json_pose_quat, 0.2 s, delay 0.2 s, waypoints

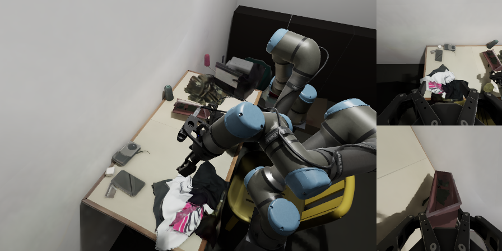R 524 -106 85, 88 -36 -30, 12 -44 89, 68. L 378 445 441, 51 0 -86, 1 -100 0, 87. Camera 208 775 1050, 28 -58 -76, -90 -43 0
{"right": {"position": [0.524, -0.106, 0.085], "rotation": [0.422, 0.740, 0.321, 0.414], "gripper": 0.068}, "left": {"position": [0.378, 0.445, 0.441], "rotation": [0.001, -0.965, -0.004, -0.262], "gripper": 0.087}}

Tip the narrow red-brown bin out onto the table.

{"right": {"position": [0.523, -0.104, 0.095], "rotation": [0.575, 0.585, 0.468, 0.329], "gripper": 0.028}}
